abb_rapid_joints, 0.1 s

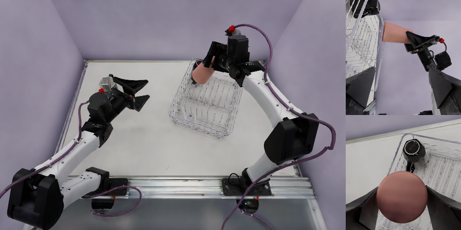R joints 15 96 88 -20 1 24, 479 -160 275, 85 22 -48, 5 -94 -34, 67. L joints -16 62 31 27 18 -88, 327 122 278, 83 -56 -6, 4 -5 100, 87. Camera -111 12 855, 49 0 -87, 0 -100 0
T_ROB_R: MoveAbsJ [15.0,96.4,88.1,-19.9,0.6,23.6], vmax, fine, tool0;
T_ROB_R: g_MoveTo 67.1;
T_ROB_L: MoveAbsJ [-15.7,62.3,31.5,27.4,18.0,-87.7], vmax, fine, tool0;
T_ROB_L: g_MoveTo 87.4;

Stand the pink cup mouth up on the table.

T_ROB_R: MoveAbsJ [16.9,92.1,81.1,-12.7,-5.3,37.5], vmax, fine, tool0;
T_ROB_R: g_MoveTo 26.4;
T_ROB_L: MoveAbsJ [-16.3,62.9,31.2,30.0,16.1,-89.7], vmax, fine, tool0;
T_ROB_L: g_MoveTo 88.4;
